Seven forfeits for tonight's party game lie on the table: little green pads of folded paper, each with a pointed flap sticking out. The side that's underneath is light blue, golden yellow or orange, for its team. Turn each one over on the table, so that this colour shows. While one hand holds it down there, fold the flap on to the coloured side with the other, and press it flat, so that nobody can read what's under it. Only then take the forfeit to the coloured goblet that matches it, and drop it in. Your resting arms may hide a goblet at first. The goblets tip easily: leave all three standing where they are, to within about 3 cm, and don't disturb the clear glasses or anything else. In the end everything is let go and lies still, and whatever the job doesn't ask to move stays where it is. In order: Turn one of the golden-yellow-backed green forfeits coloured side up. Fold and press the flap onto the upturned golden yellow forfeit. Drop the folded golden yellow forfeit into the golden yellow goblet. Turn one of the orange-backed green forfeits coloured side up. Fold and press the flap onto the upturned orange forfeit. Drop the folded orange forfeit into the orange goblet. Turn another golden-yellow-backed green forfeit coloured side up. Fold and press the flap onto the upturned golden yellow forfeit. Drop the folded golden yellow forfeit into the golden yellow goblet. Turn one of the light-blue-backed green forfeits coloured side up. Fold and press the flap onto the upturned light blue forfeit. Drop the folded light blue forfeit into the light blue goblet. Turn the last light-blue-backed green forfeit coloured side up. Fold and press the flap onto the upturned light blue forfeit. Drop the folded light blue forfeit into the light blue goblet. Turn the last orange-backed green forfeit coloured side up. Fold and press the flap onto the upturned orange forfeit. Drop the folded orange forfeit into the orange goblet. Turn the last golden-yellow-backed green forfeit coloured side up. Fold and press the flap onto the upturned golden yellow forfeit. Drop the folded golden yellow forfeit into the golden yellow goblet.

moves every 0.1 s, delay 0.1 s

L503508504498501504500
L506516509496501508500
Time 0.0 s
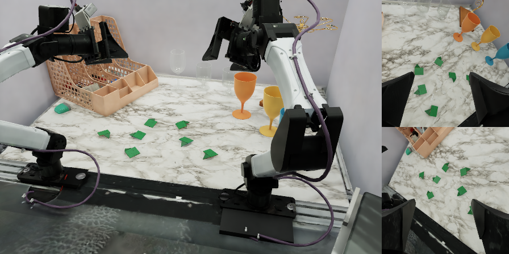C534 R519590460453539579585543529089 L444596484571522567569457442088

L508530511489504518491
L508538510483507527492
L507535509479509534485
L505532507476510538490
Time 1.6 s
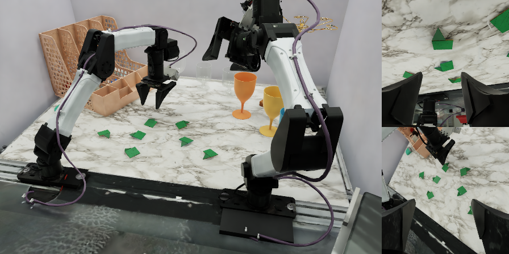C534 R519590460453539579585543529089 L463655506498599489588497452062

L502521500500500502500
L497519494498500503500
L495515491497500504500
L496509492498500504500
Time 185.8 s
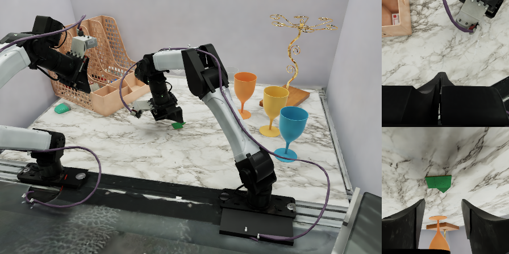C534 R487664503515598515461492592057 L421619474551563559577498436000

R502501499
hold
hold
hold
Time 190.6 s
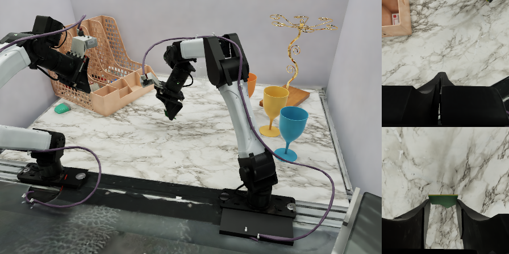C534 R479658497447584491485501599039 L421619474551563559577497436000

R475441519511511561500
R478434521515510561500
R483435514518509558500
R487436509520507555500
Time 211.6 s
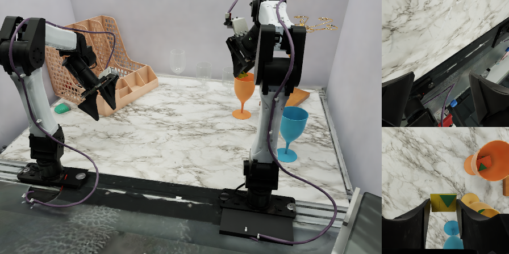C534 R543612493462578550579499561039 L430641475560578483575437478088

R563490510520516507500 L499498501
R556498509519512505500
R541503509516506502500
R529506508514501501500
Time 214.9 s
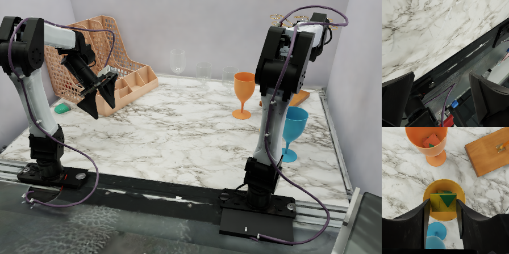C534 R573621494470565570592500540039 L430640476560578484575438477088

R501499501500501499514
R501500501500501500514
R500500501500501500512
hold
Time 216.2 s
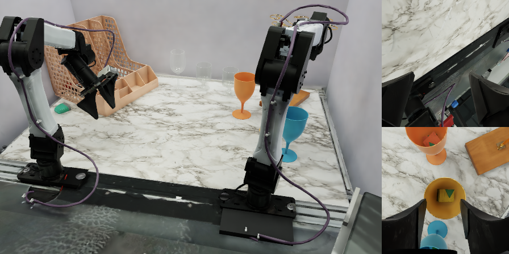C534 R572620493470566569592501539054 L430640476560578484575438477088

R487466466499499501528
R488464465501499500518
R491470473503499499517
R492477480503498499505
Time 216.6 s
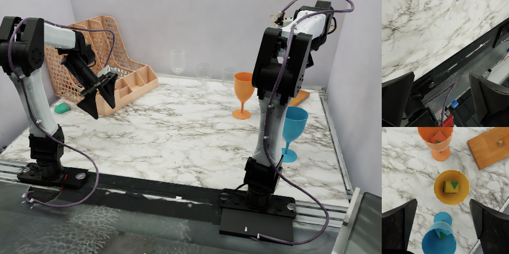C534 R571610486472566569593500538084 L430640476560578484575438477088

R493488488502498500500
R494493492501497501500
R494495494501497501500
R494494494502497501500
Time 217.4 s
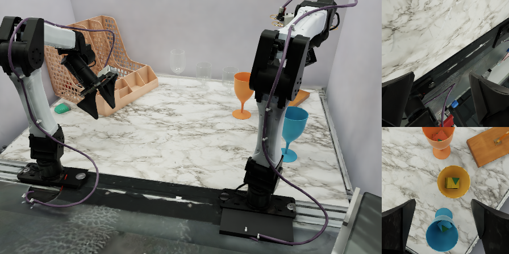C534 R571607483472566570593499538088 L430640476560578484575438477088

R496497498
hold
hold
R501502501
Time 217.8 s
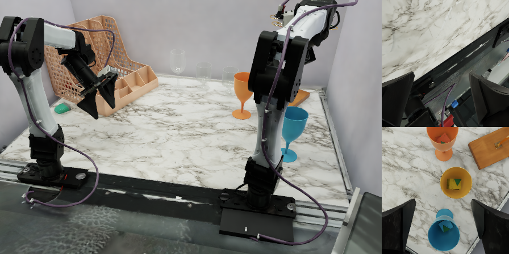C534 R569605482471564571592499539088 L430640476560578484575438477088

R501502501
R501502501
R501502501
R501502501
R501502501
R501502501
R501502501
R501502500
R501502501
R501502501
R501502501
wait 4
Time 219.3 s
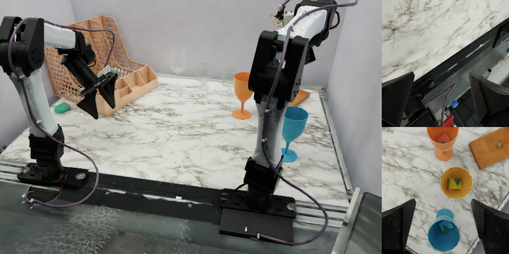C534 R569606482470565570592499539088 L430640476560578484575438477088

hold
hold
hold
hold
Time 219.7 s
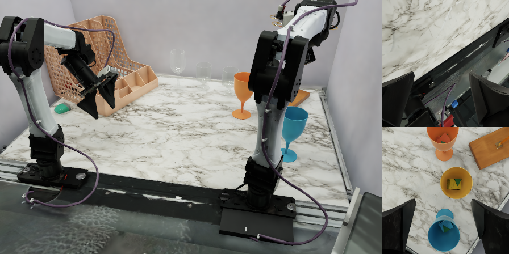C534 R569606482470565570592499539088 L430640476560578484575438477088

hold
hold
hold
hold
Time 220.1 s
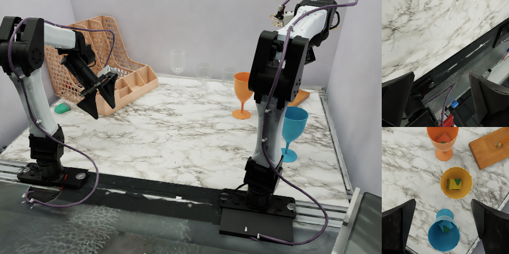C534 R569606482470565570592499539088 L430640476560578484575438477088

hold
hold
hold
hold
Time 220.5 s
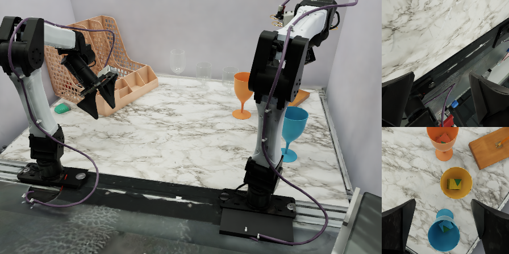C534 R569606482470565570592499539088 L430640476560578484575438477088

done
